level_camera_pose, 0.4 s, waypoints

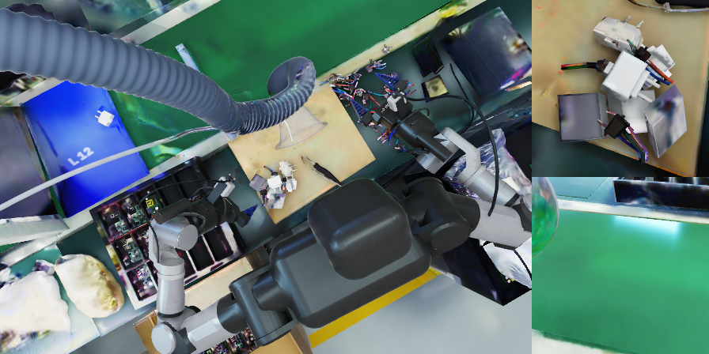R 294 1175 309, -68 25 69, 71 -1 70, 103. L -67 1215 -11, 63 69 36, 71 -31 -64, 103. Camera 1383, 0 100 4, 100 0 0
R574794327432525569571499570103 L483804247563569536571469436103

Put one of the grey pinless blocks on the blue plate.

L491807250547585524581470449067
